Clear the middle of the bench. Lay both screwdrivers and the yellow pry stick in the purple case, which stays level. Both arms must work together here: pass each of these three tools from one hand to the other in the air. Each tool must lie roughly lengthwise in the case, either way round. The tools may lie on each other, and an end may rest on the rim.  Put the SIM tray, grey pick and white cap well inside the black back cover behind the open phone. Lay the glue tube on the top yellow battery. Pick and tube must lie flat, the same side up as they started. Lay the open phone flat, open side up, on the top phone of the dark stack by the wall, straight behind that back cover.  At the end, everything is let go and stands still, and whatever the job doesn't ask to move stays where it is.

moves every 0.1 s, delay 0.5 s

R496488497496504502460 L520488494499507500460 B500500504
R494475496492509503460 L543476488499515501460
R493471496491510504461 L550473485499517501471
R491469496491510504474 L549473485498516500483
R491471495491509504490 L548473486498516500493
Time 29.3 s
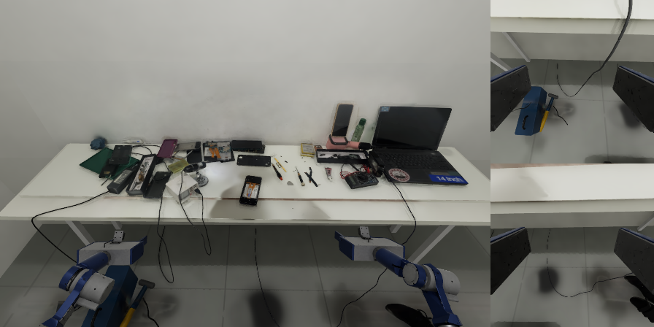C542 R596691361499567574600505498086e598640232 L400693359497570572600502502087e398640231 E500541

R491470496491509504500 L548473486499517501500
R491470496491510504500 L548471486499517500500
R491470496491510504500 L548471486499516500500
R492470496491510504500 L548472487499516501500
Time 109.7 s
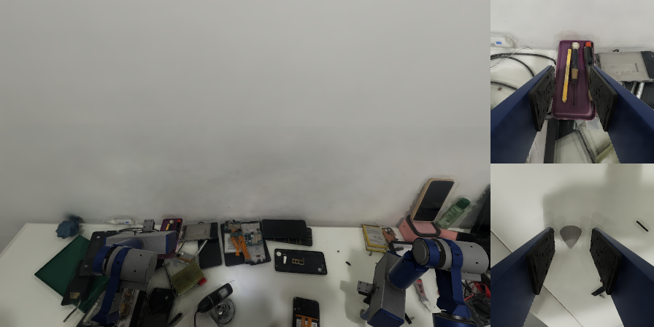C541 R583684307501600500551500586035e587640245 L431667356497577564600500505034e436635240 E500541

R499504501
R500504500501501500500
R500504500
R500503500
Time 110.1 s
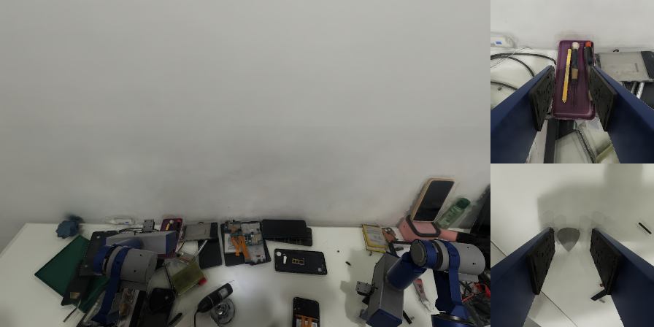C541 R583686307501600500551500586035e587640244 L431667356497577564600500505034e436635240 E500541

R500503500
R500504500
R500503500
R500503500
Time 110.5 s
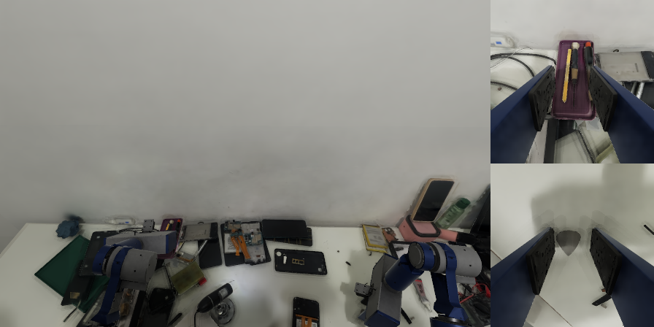C541 R583688307500600501551499586035e587640243 L431667356497577564600500505034e436635240 E500541

R500503500
hold
hold
hold
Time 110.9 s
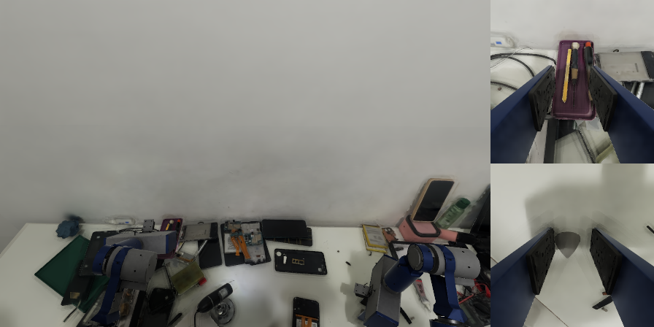C541 R583690307501600501551499586035e587640242 L431667356497577564600500505034e436635240 E500541

hold
hold
R500501500499500500500
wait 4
R500500500
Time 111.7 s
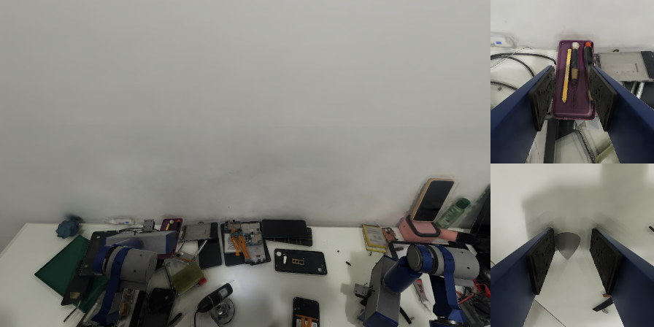C541 R583690307500600501551499586035e587640242 L431667356497577564600500505034e436635240 E500541

R500500500499500500500
hold
hold
hold
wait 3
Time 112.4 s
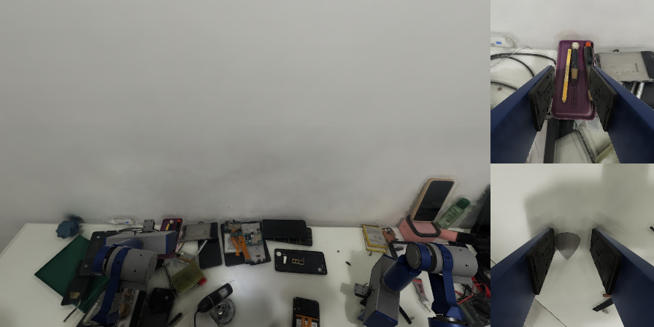C541 R583690307500600500551500586035e587640243 L431667356497577564600500505034e436635240 E500541

R500500500501500500488
R500500500501500500489
R500500501500500500495
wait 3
R501497500
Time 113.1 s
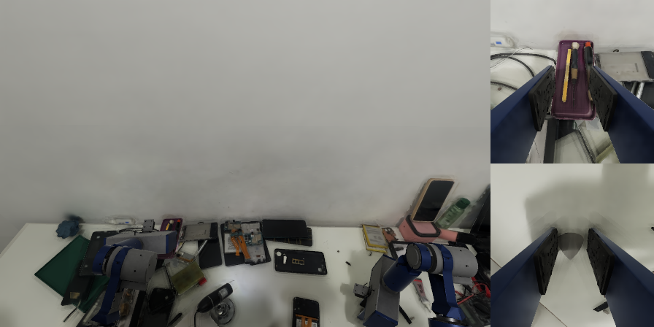C541 R582690307500600500551500586027e587640243 L431667356497577564600500505034e436635240 E500541

R500495500
R500491500
R500488500
R500493500
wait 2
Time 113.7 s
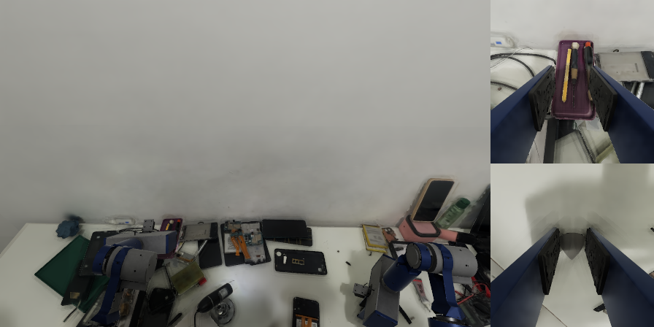C541 R582690307500600499551501586025e587640243 L431667356497577564600500505034e436635240 E500541

hold
R500493500500500500511
R500486500500500500511
R500491501
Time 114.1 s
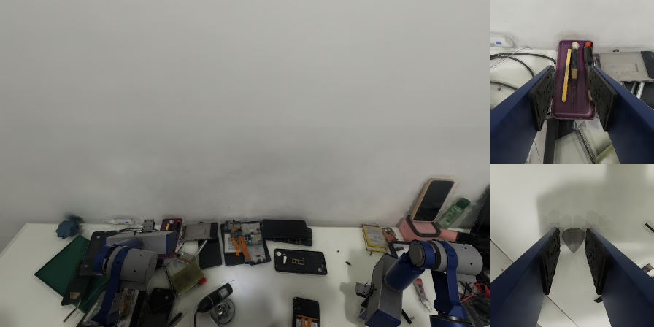C541 R582687306500600499552501586025e587640244 L431667356497577564600500505034e436635240 E500541

R500498501
hold
hold
hold
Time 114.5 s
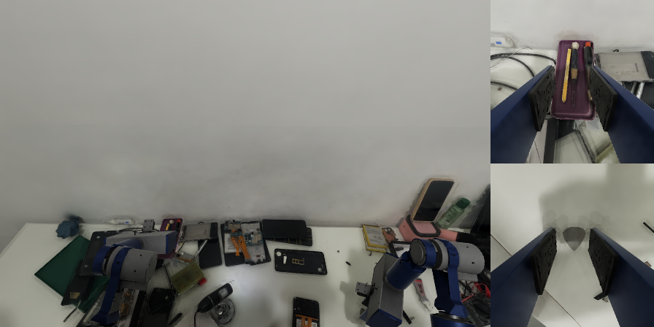C541 R582685306500600499552501586033e587640245 L431667356497577564600500505034e436635240 E500541

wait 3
R500503500
R500505500500499500500
R500506500
R500506500500499500500
R500505500
R500504500500499500500
